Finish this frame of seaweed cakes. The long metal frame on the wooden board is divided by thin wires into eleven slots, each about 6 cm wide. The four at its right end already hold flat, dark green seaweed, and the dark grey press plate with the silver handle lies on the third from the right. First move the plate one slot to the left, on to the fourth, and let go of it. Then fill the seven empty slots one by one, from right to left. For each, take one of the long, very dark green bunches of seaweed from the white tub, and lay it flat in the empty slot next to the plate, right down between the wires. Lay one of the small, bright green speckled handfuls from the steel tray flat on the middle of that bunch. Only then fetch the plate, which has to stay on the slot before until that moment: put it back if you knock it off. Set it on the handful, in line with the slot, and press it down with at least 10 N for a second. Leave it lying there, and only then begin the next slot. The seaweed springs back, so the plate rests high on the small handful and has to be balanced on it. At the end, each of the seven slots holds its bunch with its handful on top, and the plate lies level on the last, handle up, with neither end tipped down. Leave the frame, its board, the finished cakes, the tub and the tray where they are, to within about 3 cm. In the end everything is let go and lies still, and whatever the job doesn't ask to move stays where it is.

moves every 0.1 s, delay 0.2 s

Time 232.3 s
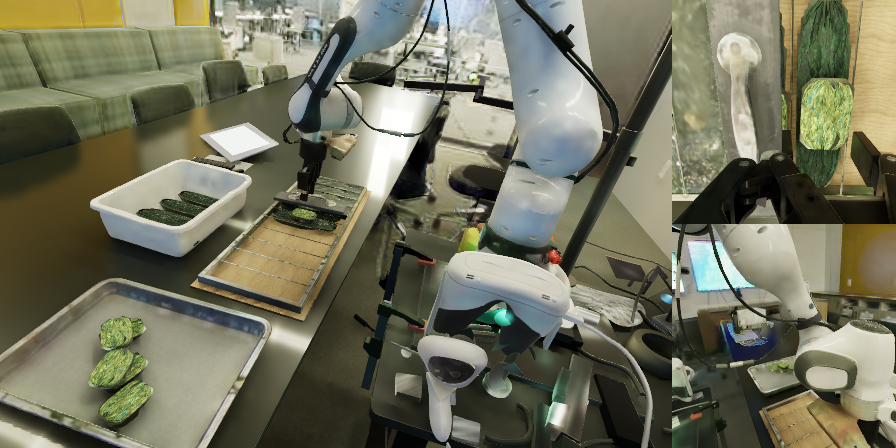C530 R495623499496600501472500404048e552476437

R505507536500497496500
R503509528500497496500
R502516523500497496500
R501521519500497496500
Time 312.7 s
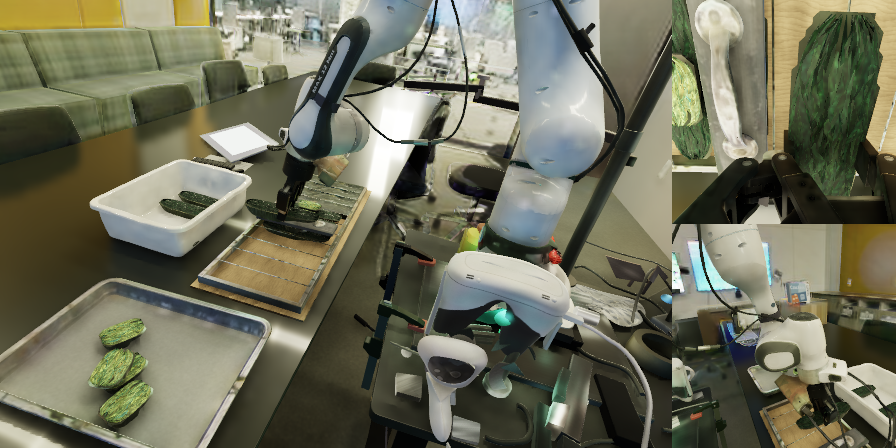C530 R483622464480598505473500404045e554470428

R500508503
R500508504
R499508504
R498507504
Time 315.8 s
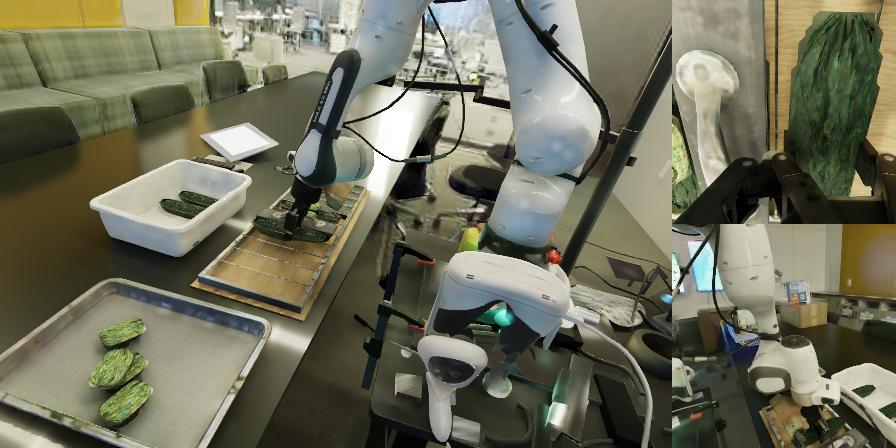C530 R488635464478597506473500404045e549478437

R499511501
R499509501
R499506501
R499503501
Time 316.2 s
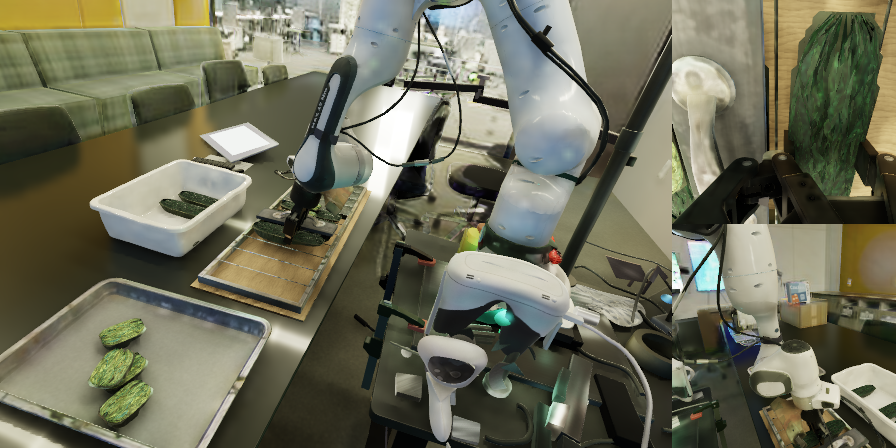C530 R487639464478597506473500404045e547481438

R499501501
hold
hold
hold
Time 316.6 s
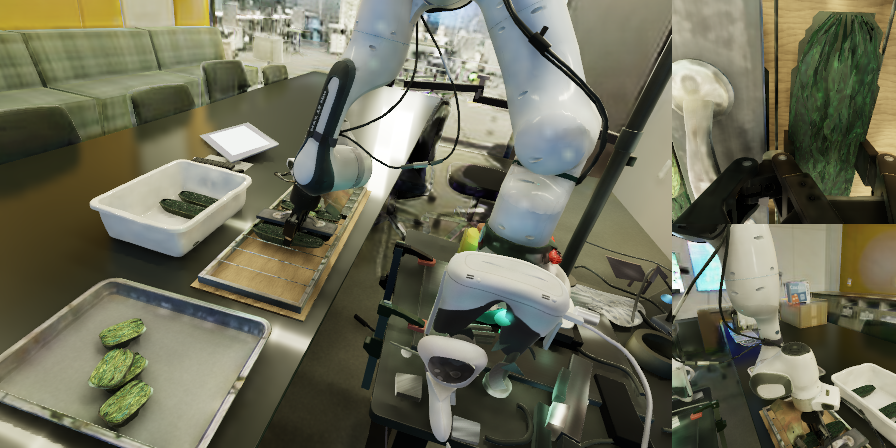C530 R487640464478597506473500404045e546482439

R500500500500499500514
R500500500500499500507
R500500500500499500507
R501499501
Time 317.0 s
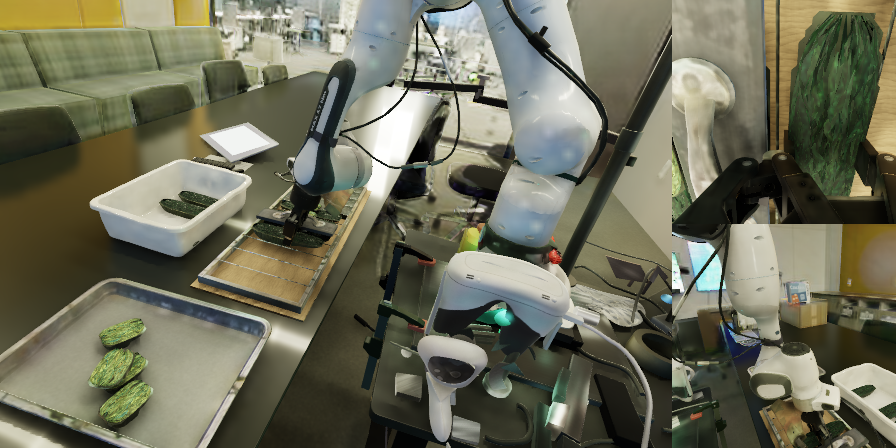C530 R487640465478597506473500404045e546482439

R501493500
R501486499
R500472496
R499458493
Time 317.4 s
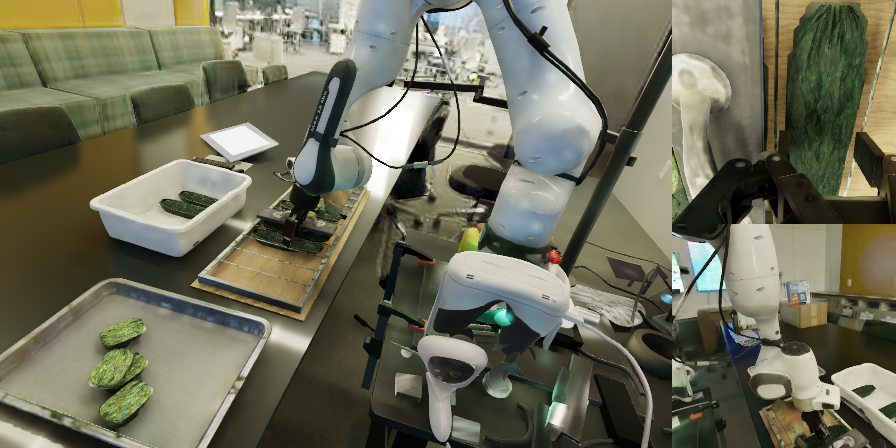C530 R487640464477597506474500403052e547482439

R496451483500498499500
R494449474500497498500
R491459463500495496500
R487471457500493495500
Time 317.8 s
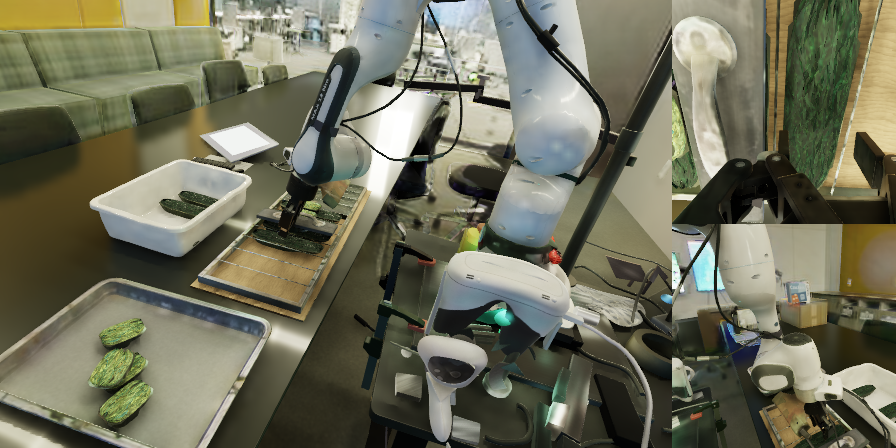C530 R483632464476597507476501403052e549477435

R484483454500492495500
R483492456500492495500
R481496459501492494500
R478498462501492494500
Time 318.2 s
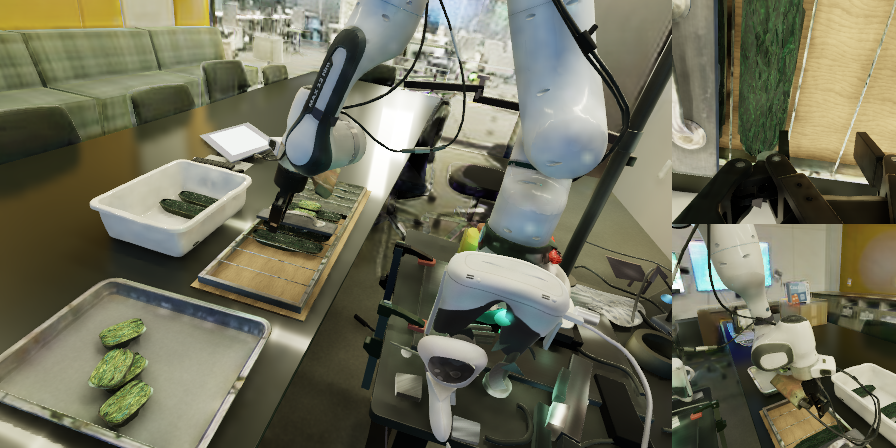C530 R477624453478597506486503401052e550472424

R475499463501492495500
R473501463501491495500
R473503464501491495500
R473504464501491494500
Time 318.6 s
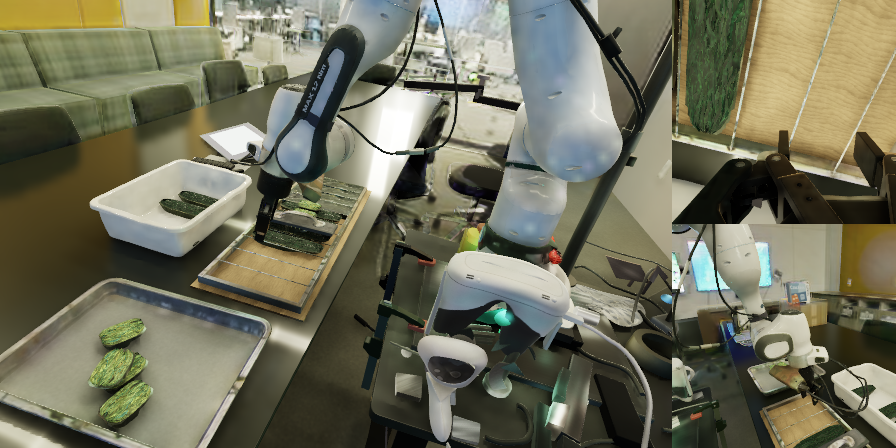C530 R471623442480598505496504400052e548472417

R472505464502492494500
R472504464502492494500
R472504463502492495500
R472504463502491495500
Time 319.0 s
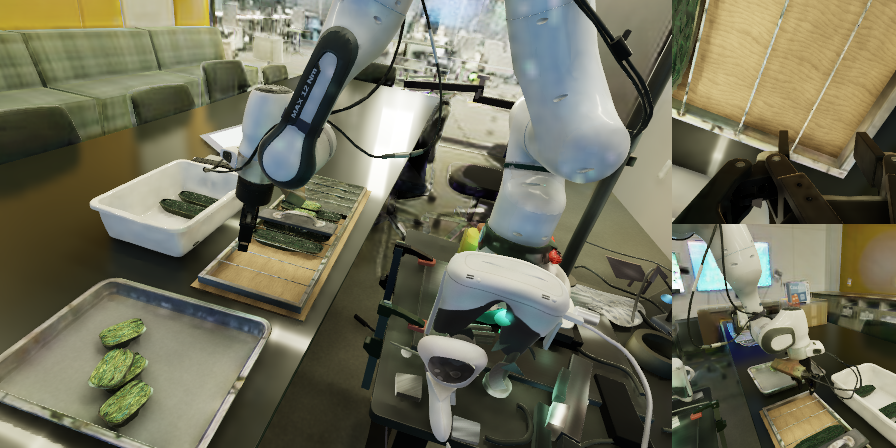C530 R463624431483599504509505401052e545474411

R472505464502491495500
R471505465503492494500
R471505464503492494500
R470504464503492494500
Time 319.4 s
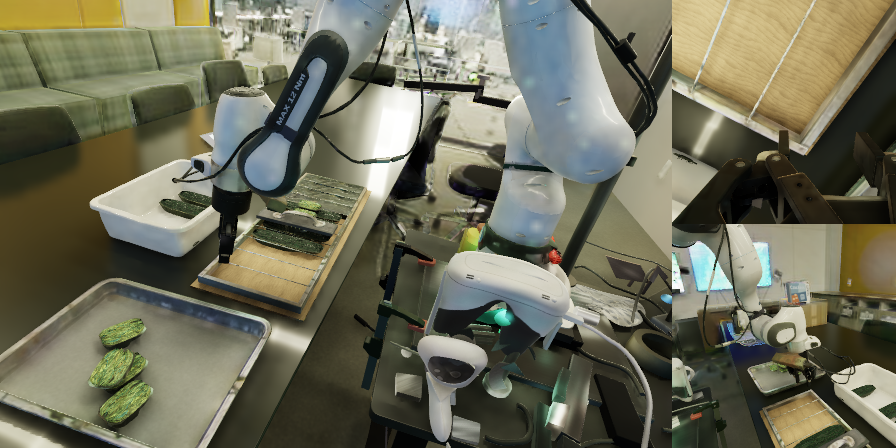C530 R454624419487599503522506403052e541477406

R470504463503491495500
R470505463503491495500
R471505462503491495500
R471505461503491495500
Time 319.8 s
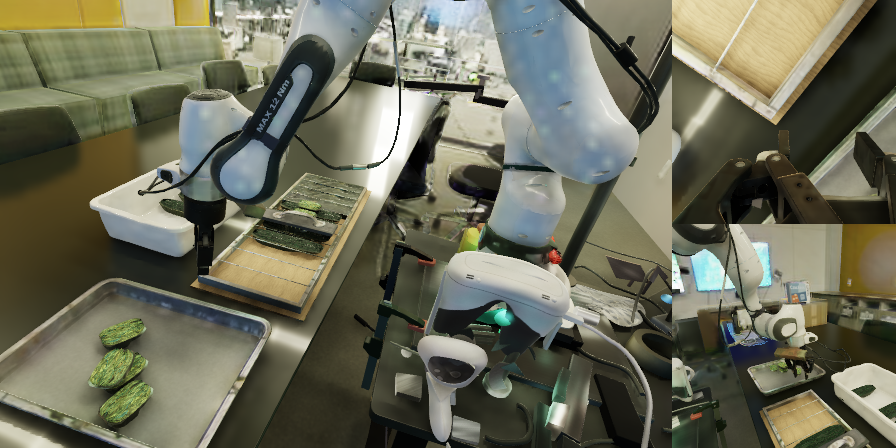C530 R446625408490599504534507406052e537482401

R471505460502491495500
R470505460502490494500
R470505460503490494500
R469505460503489495500
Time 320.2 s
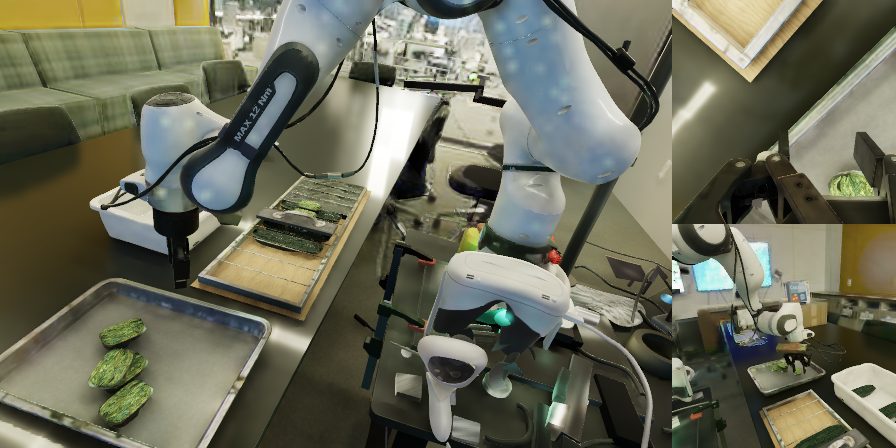C530 R438626397493600505543508410052e533487397

R478505471502492496500
R480505472502492496500
R482504475502492496500
R483503474502492496500
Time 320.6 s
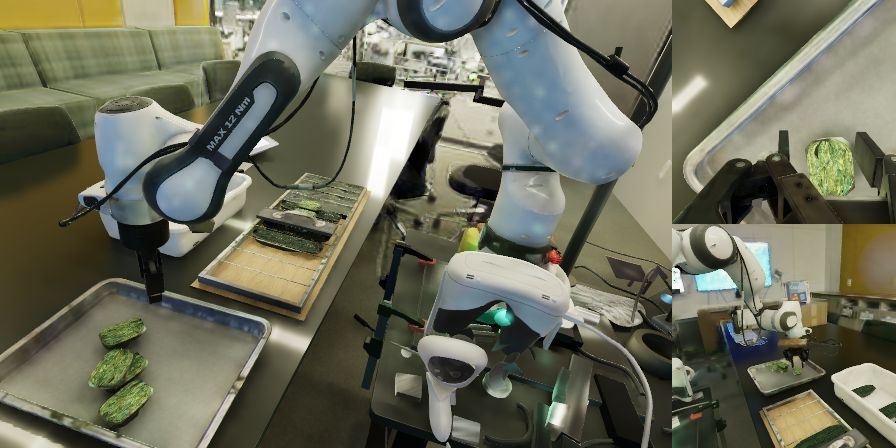C530 R430626388495600506552508415052e529494394

R487502479502494497500
R490502480502495497500
R492502482502496497500
R493501482501496497500
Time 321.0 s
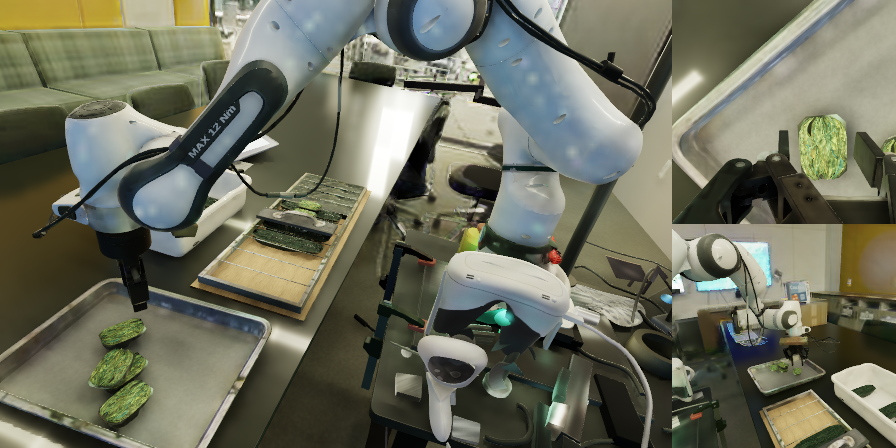C530 R425627383496600507557508418052e527498393

R493501483501496497500
R494501484501496497500
R495501484501496497500
R496501484501497497500
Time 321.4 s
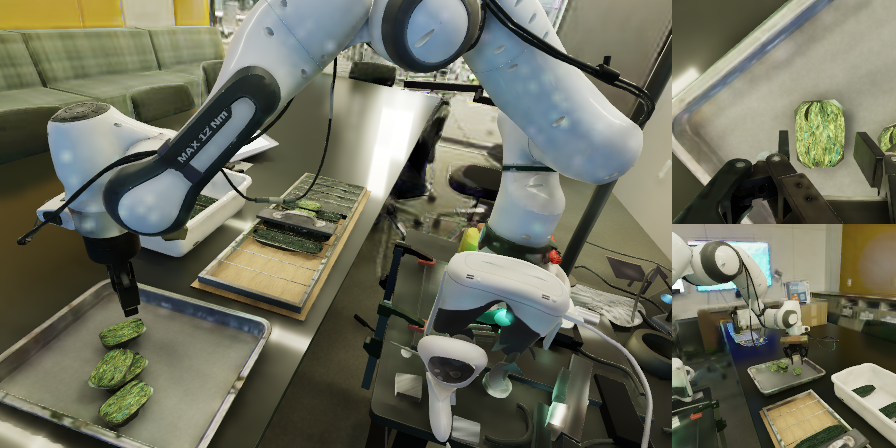C530 R422627380497600507560508420052e526502391

R497501484502497497500
R499501486502497497500
R500500488501498498500
R502500490
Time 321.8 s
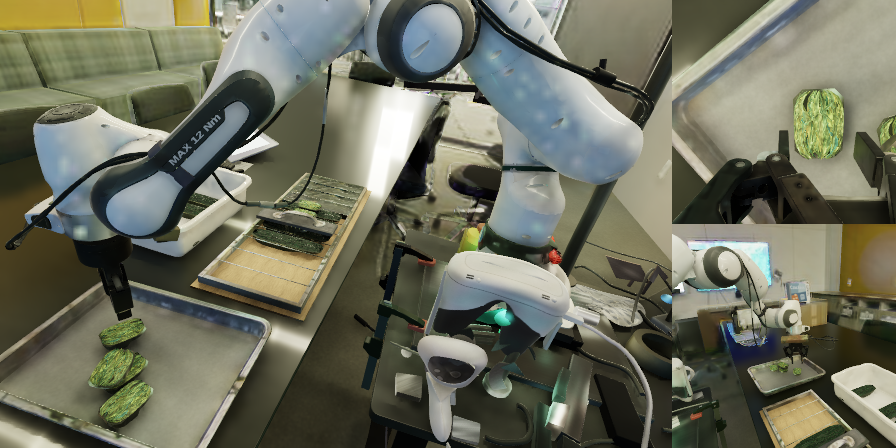C530 R420628378498600508562507422052e525505391

R503500492
R503499492
R503499492
R503499492
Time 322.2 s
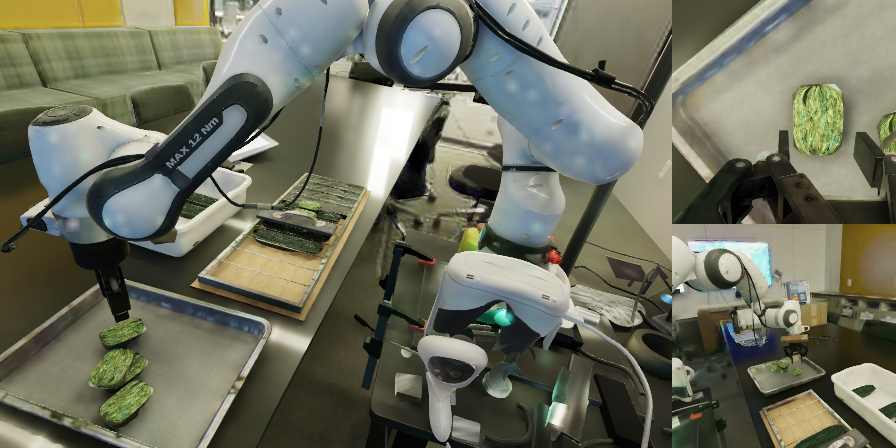C530 R420628377498600508562507422052e524506390

R503500494
R502500497
hold
hold
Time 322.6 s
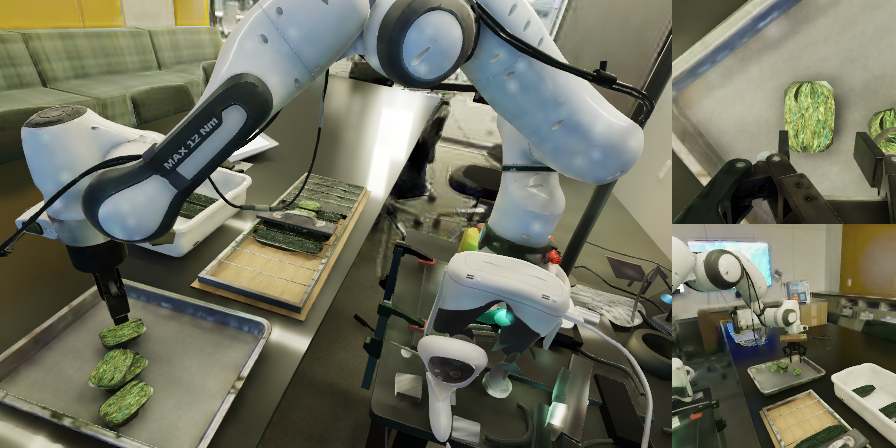C530 R421628375499600508563507423052e524506390

hold
hold
hold
hold
hold
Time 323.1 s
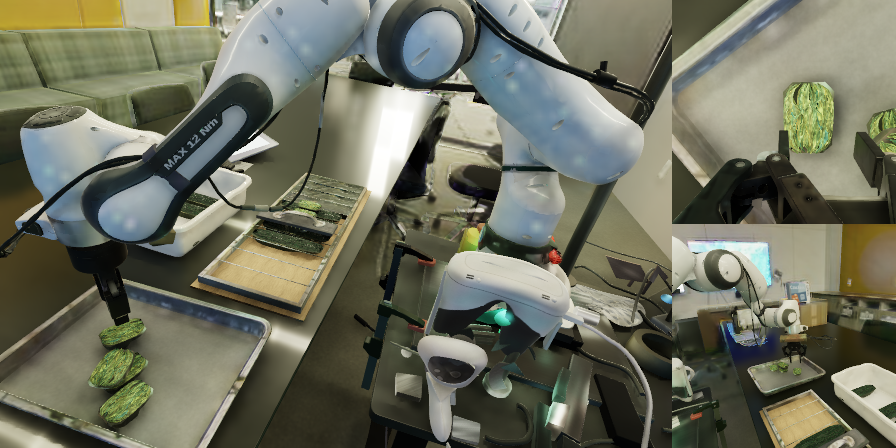C530 R421628375500600509564507423052e524506389

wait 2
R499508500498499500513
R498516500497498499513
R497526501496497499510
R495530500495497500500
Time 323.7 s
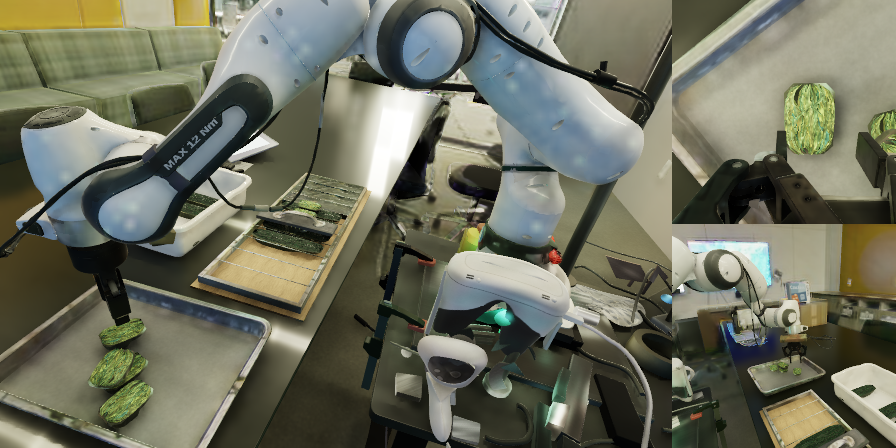C530 R421628375500600509564507423055e524506389

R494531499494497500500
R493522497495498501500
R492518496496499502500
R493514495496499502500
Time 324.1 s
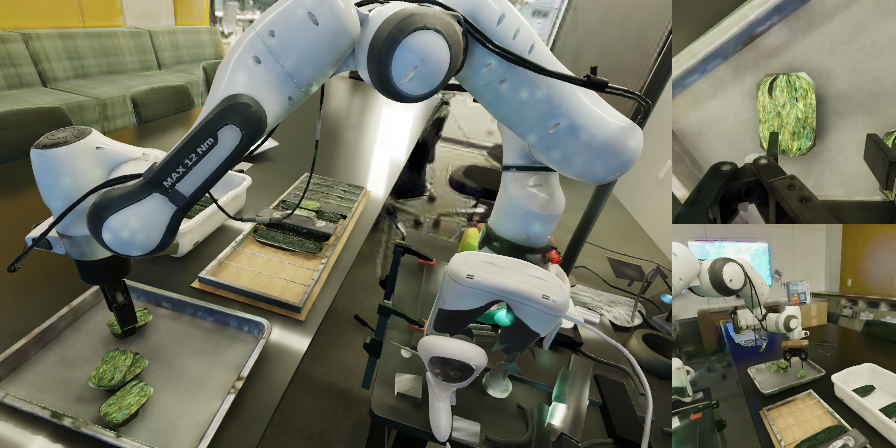C530 R422635377502600508565505424065e523511390

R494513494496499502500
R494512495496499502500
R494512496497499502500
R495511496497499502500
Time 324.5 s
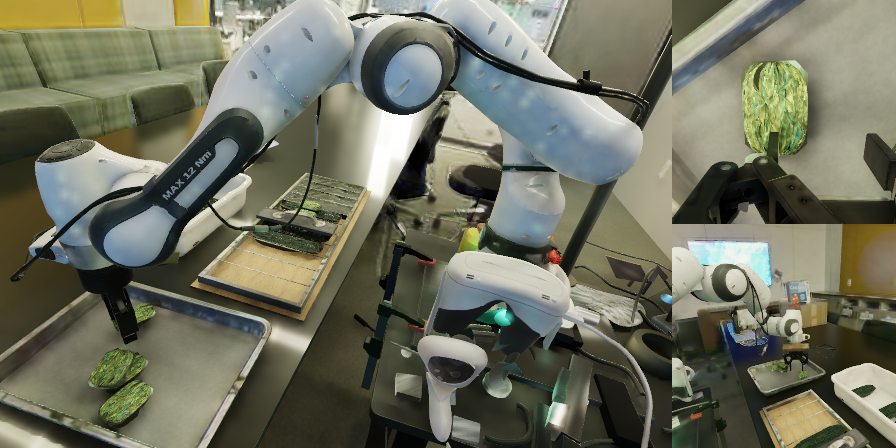C530 R421640377502600507565504424065e521515391

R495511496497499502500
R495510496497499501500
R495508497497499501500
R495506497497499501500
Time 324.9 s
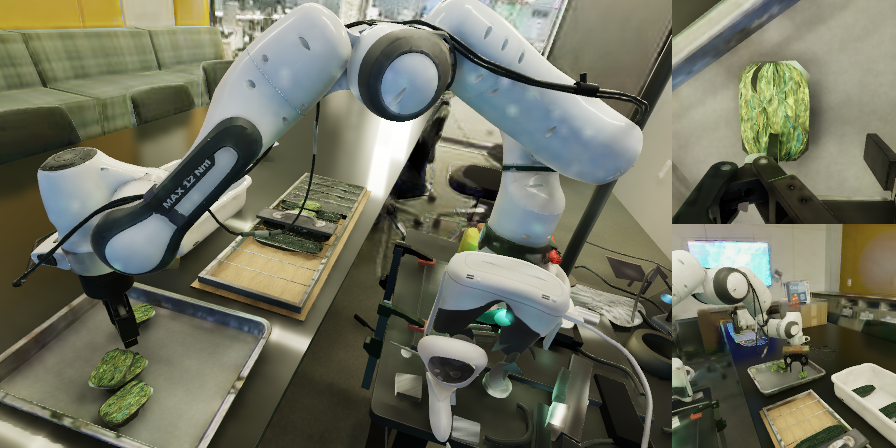C530 R421643377502600506565504424065e521517391

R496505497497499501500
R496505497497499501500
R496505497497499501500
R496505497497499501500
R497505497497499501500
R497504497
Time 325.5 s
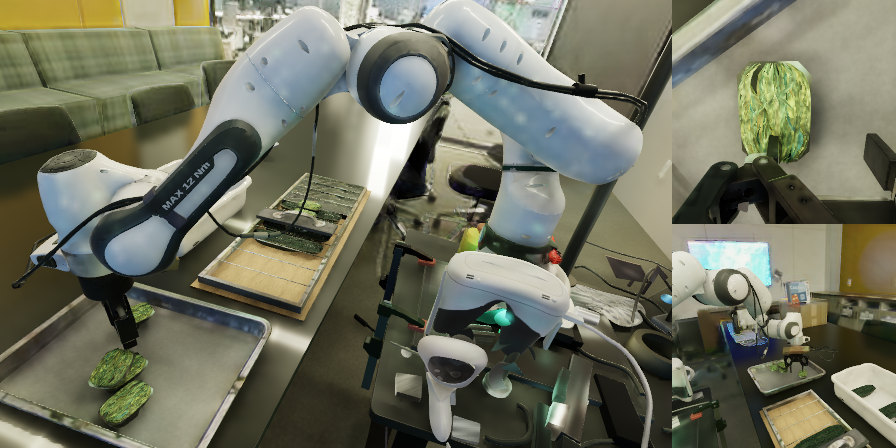C530 R421644376502600506566503425065e521518391

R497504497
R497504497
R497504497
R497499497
